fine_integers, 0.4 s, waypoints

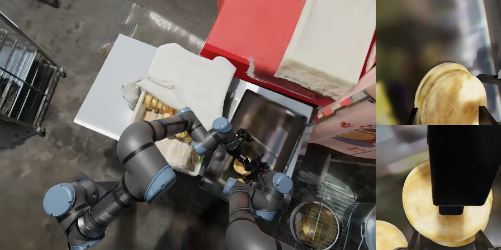R 534 -293 47, 5 26 -97, 97 -24 -1, 63. L 550 -234 49, -15 -61 -78, -19 -75 63, 67. Camera 321 -58 1346, 18 12 -98, 56 -83 0
53375,-29310,4714,-23291,-18206,-3004,6261,55042,-23401,4862,24440,-3084,-1062,6745

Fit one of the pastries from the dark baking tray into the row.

53311,-29491,4795,-22384,-17525,-4720,6221,55007,-23598,6147,24458,-3014,-1095,6771
